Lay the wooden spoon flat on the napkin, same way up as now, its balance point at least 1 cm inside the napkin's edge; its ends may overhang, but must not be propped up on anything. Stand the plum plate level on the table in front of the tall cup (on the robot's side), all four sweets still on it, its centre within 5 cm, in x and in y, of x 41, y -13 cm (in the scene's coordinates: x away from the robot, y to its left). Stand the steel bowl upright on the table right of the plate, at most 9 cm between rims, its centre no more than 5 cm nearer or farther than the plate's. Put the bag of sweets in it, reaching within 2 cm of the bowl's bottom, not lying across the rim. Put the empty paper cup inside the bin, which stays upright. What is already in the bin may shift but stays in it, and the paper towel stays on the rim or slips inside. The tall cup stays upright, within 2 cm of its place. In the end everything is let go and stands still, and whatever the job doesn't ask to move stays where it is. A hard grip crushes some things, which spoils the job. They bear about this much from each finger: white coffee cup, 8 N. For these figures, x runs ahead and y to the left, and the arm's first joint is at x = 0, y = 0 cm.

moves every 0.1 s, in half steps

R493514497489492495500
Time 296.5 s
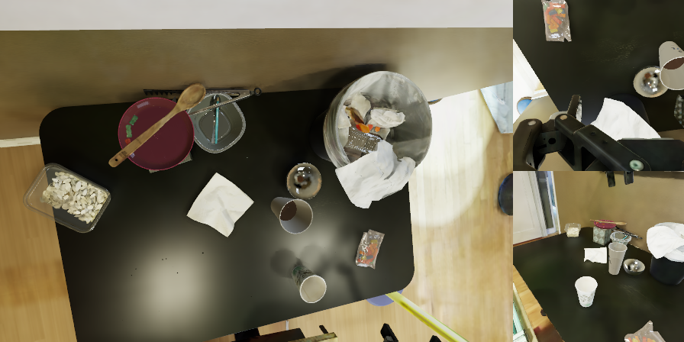C603 R592595173522596516405517526089e542522047

R486528493478484490500
R475548488464474483500
R468560484452466479500
R462568482447460477500
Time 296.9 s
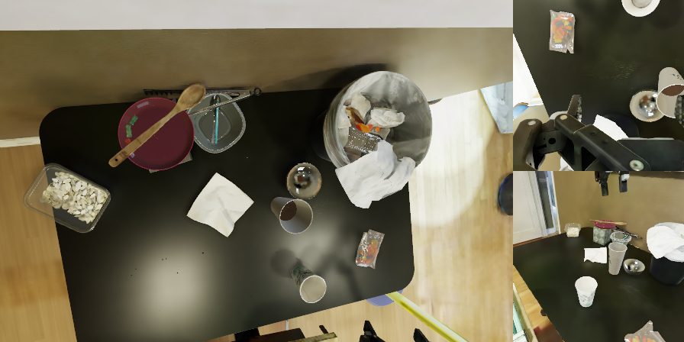C603 R587603171527596504404526511089e542521052

R462572482443458475500
R462572482443456475500
R462572482443456475500
R464570483443456475500
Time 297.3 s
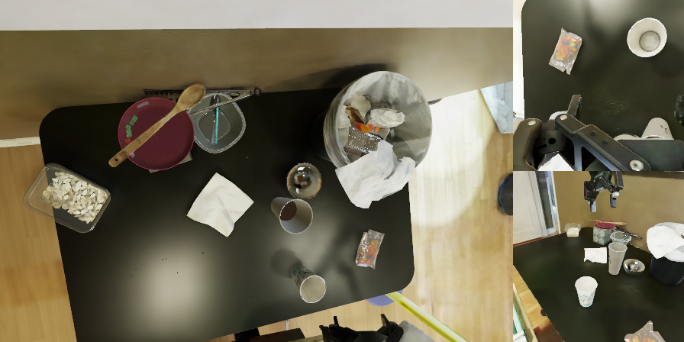C603 R579615167539591485409536481089e542521062

R464570483442456474500
R464568483442456474500
R465568485442454474500
R464568487443454475500
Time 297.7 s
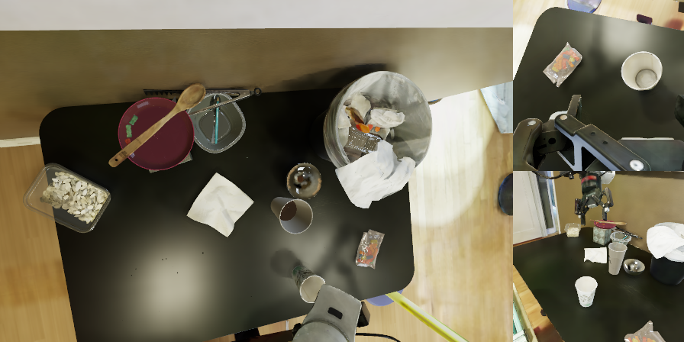C603 R572627163555578471421537451089e541522075

R463568489444456473500
R462568491444456473500
R462570491442456472500
R461576492442456472500
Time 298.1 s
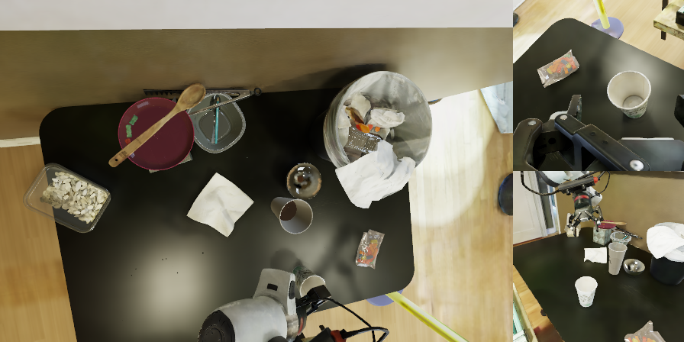C603 R566640159571562466440528425089e538525089

R461582497442456472500
R463602498444458473500
R465618499444458473500
R475634501454464476500
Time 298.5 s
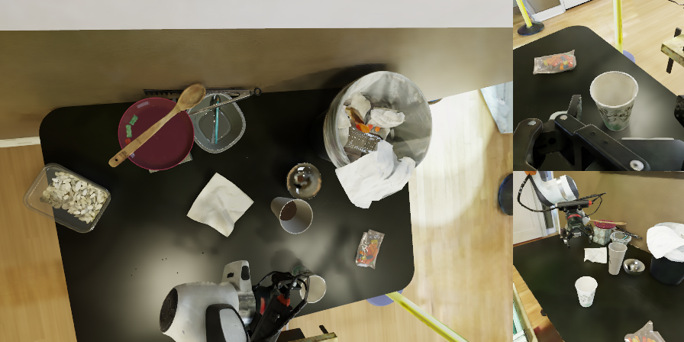C603 R560656156585544469461511409089e533534106

R484644506463472480500
R497626512478482485500
R506606516489492490500
R511576519496496494500
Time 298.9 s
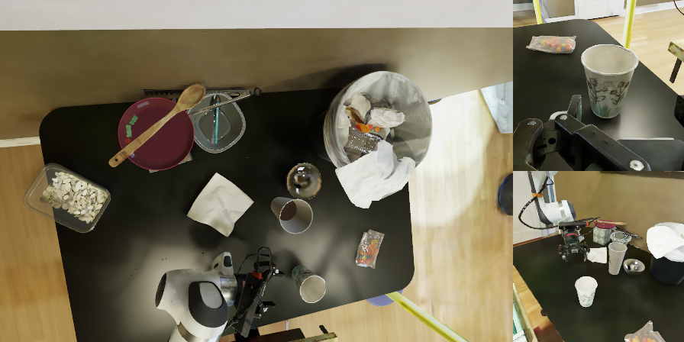C603 R559675154590534472471499404089e529547121

R511556523
R507538521
R504530520506498496500
R501514512505500498500
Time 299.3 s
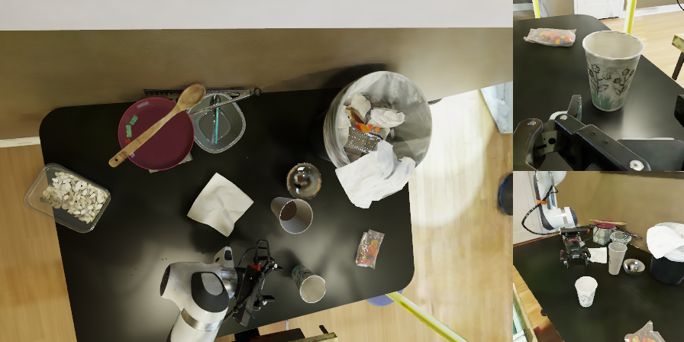C603 R560682154590533472471498404089e528552126

R499504506
R499498506
R498496508
R498496508
R498496508
R498496508
R498496508
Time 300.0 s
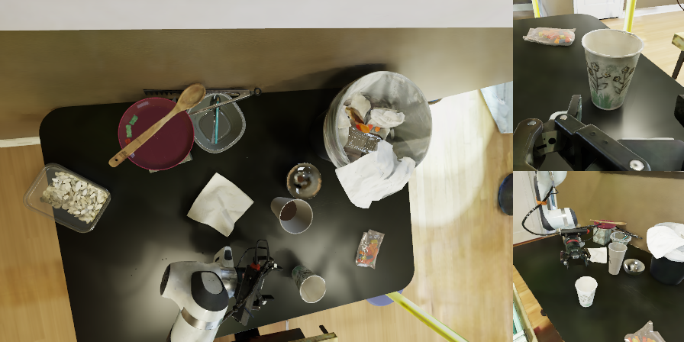C603 R560682154590533472471498404089e528553126

R499496506
R501496507
R502496505
R503498504
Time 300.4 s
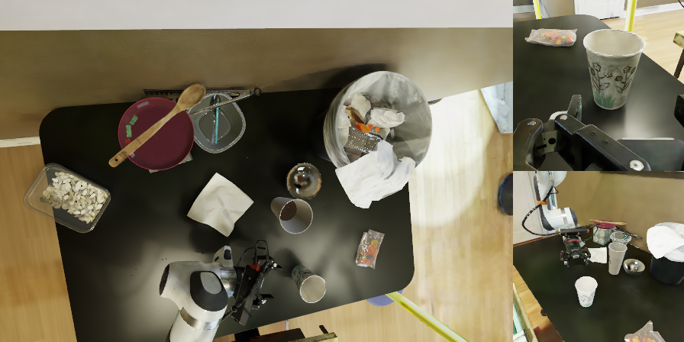C603 R559682155590533472471500404089e528553126

hold
hold
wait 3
R529514492499498502500
R558528486501498503500
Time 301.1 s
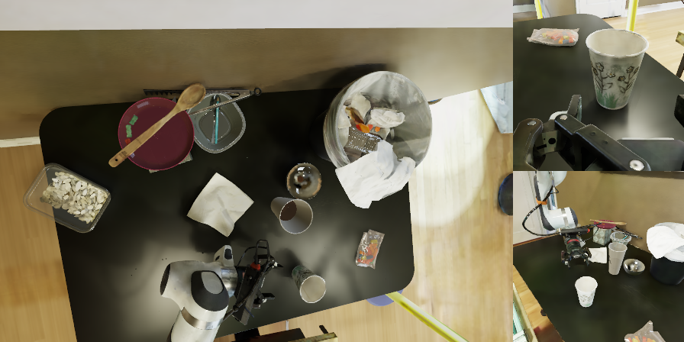C603 R561682155590534473471501404089e528553126

R586540473
R603546461
R600542459
R590538461
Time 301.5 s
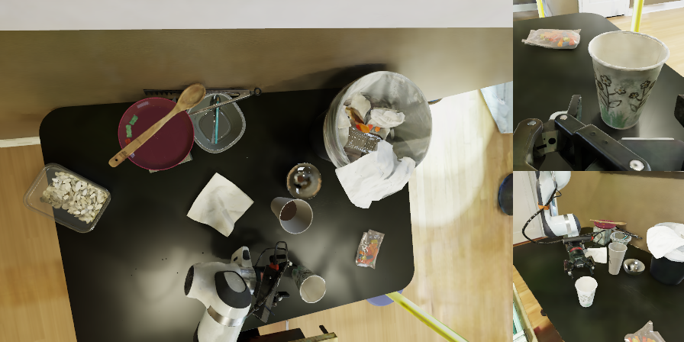C603 R575687152590534474472501404089e532553127

R577526464
R569518467500502504500
R559512471
R551506473
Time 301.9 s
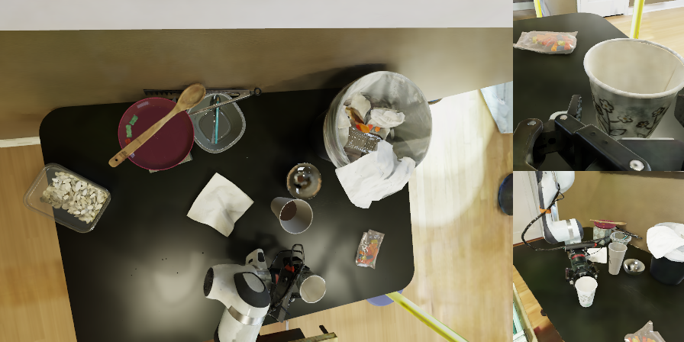C603 R586690149590535474472500404089e536553128

R540502477
R529500481
R516500485500502500500
R505500489498502499500
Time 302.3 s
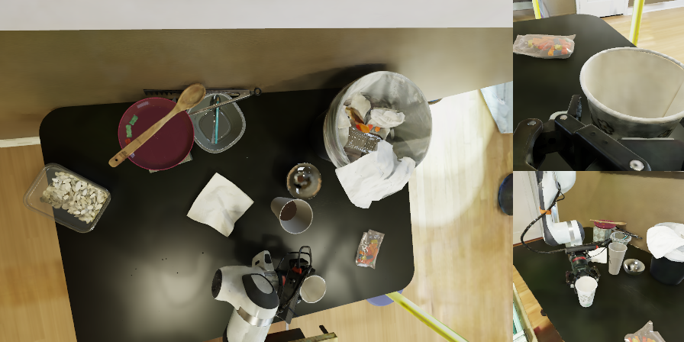C603 R590690147590535474472500404089e538553127

R500500491
R500500491
R500500491
R500500491
R500500491
R501500494
R501500494
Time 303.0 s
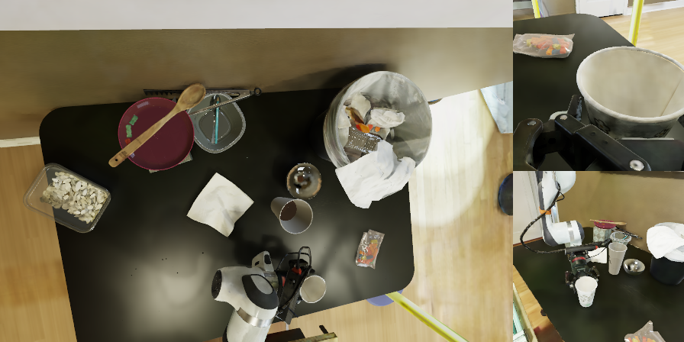C603 R589690146590535473472500404089e538553127

R502498496
hold
hold
hold
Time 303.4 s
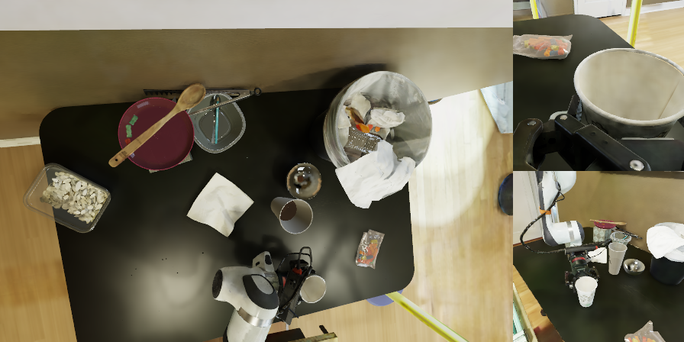C603 R590690146590534473471499404089e539553127

R499500502501500498493
R499500502501500498493
R496472498498500499495
R494444495
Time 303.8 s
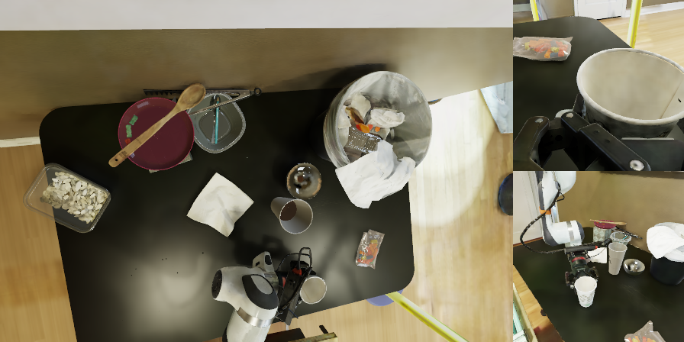C603 R590689146590533473471500404081e539552127

R496422500
R496406503
R497412501496502505500
R496424498495504506500
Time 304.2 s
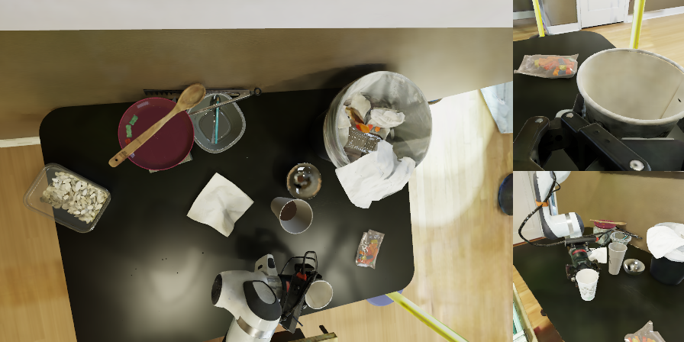C603 R590678148591532473471502404081e539546121

R495442496495502506500
R496458494495502506500
R499478497496502505500
R500494500
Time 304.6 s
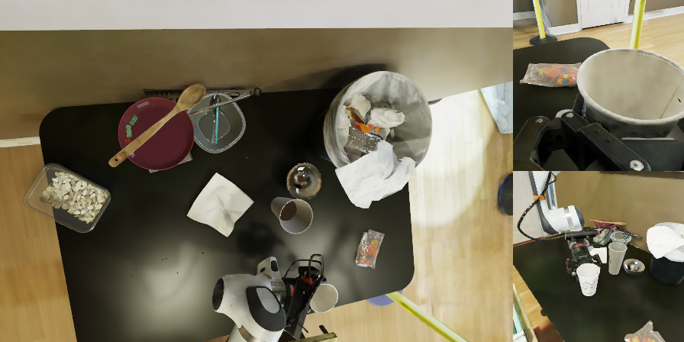C603 R590673149591533474471502404081e539541117

hold
hold
hold
hold
hold
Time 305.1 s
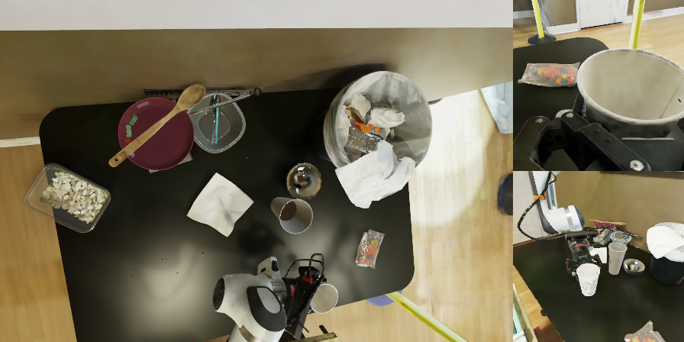C603 R590673148590533473471500404081e539541117

hold
hold
R500500504
hold
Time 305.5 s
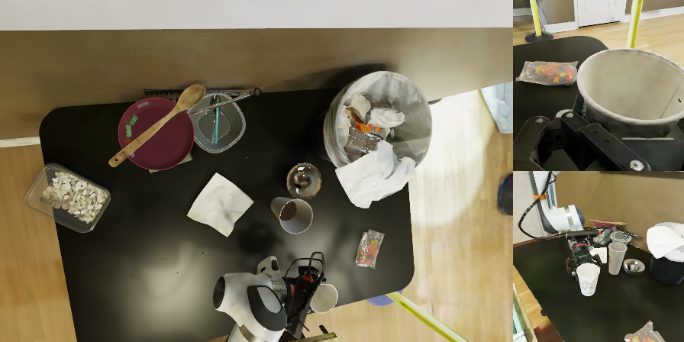C603 R590673148590534472471499404081e539541117

hold
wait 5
R506480516500490504500
R509458531498482508500
R516420559497470512500
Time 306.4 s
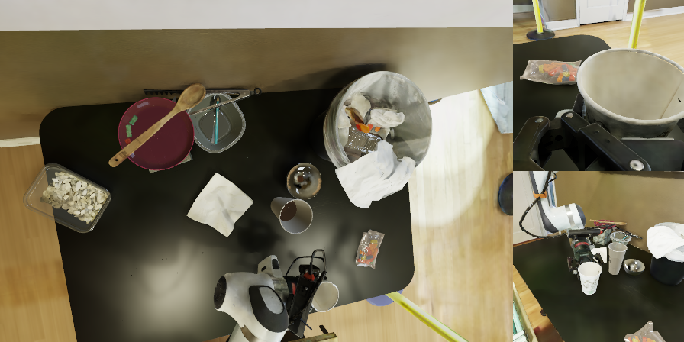C603 R590670151590535474473497404081e540539114

R522386578497462512500
R526362588496456513500
R526350588496452513500
R527348595493452514500
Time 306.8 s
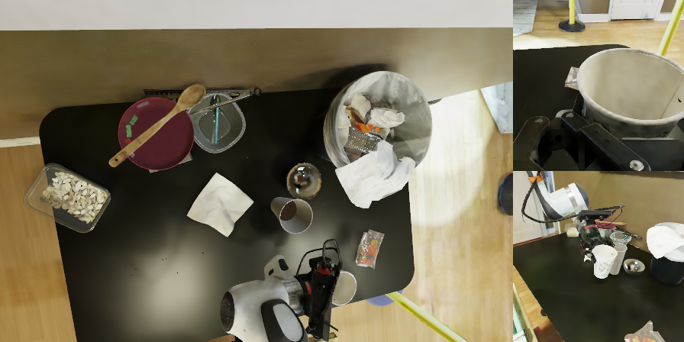C603 R594652167591541490492493401082e541530101

R527350600493452514500
R526360606492450512500
R526366612492450512500
R527378624490448511500
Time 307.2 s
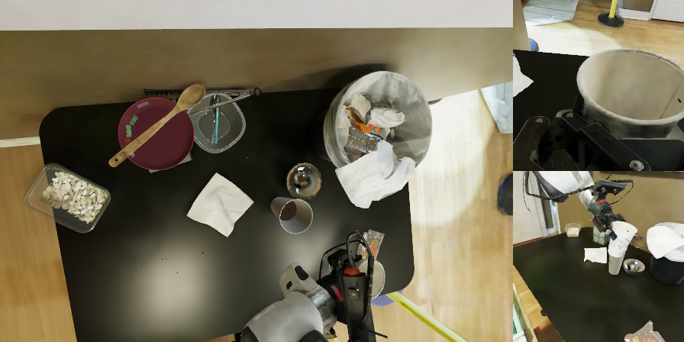C603 R597631183587549509516490402082e543524085

R527386633490448511500
R530406645490450511500
R530424654489454513500
R531440666489454513500
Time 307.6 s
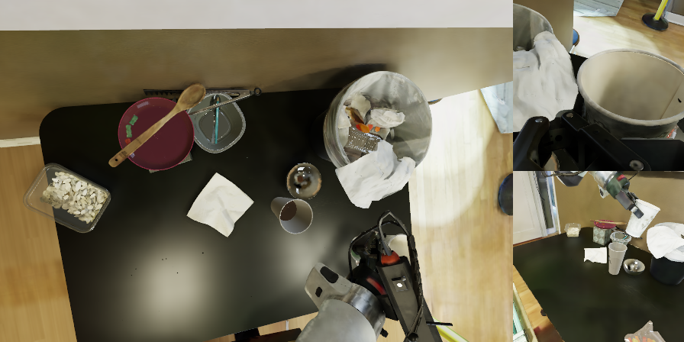C603 R601614204578556528540489409082e545523081

R531454675489454513500
R531472684489456513500
R532486691489456513500
R530502699489456513500
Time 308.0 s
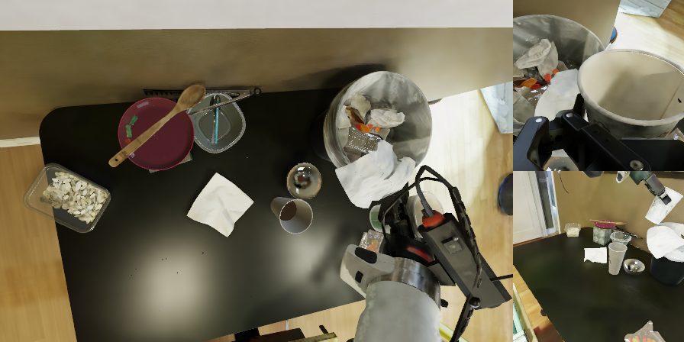C603 R606605227565563542561489421082e549526091

R528514704490458511500
R529522707490458511500
R528526709492458512500
R529530707491460514500
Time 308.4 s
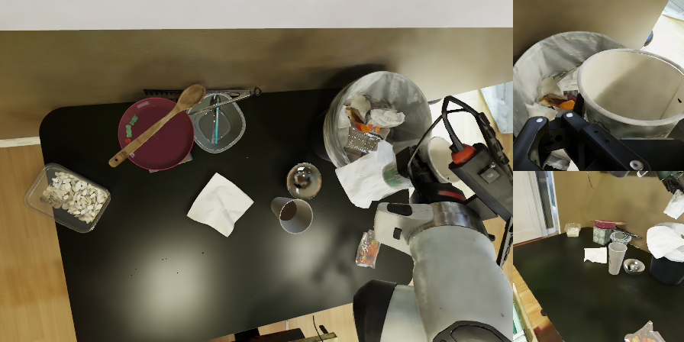C603 R610604253551569551577490437082e556536108

R533532703491460514500
R530552681492466512500
R527574660492472512500
R521606626496480509500
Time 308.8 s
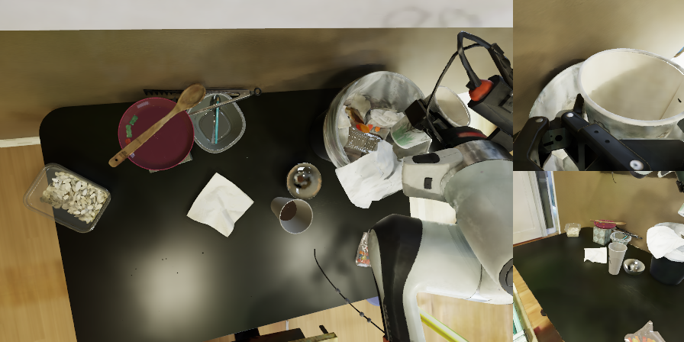C603 R614607275538573557587492452082e565553123

R516628599499486506500
R511644559499494502500
R505650531500500500500
R499632520e516570528
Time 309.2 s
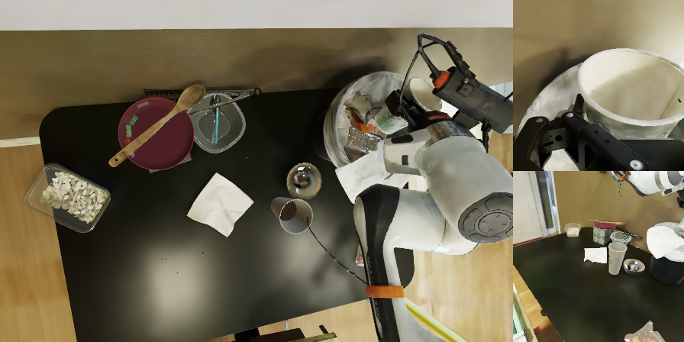C603 R617625283535574558589492456082e569568132

R497612514e514560522
R495588515
R498570519503504499500
R498556519
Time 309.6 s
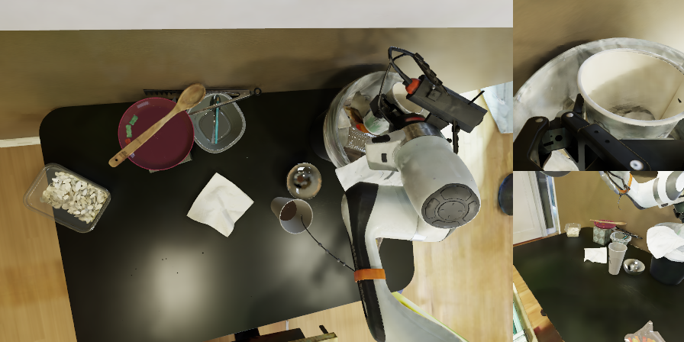C603 R617636284536574557589491456082e570573134

R497548516
R489542508501504503500
R485536499499502506500
R485530499497502505500
